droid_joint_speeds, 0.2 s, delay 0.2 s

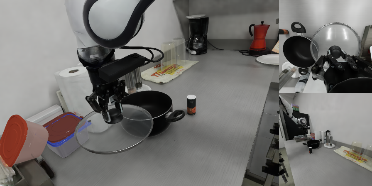R joints 27 39 2 -86 -2 123 30, 618 338 198, -4 0 -100, -1 100 0, 47. Camera 251 606 483, 60 -66 -45, -78 -62 -13

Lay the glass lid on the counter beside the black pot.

[0.10, 0.19, 0.02, 0.21, 0.00, -0.05, 0.09, 0.92]
